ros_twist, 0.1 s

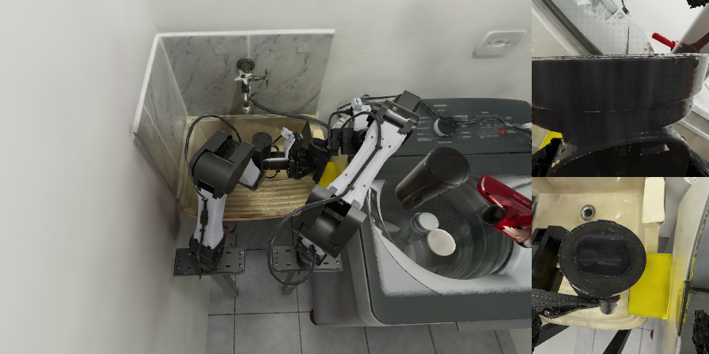R 254 -239 432, 46 25 -85, 12 -97 -22, 93. L 275 -182 319, 3 -100 -7, -90 -6 43, 64. Camera -184 -5 1088, 47 -3 -88, -3 -100 1

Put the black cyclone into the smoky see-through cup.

right_twist: {linear: {x: 0.002, y: -0.002, z: 0.005}, angular: {x: -0.04, y: -0.02, z: 0.01}}
right_gripper: {position: 0.094}
left_twist: {linear: {x: 0.000, y: 0.000, z: 0.000}, angular: {x: 0.00, y: 0.00, z: 0.00}}
left_gripper: {position: 0.030}
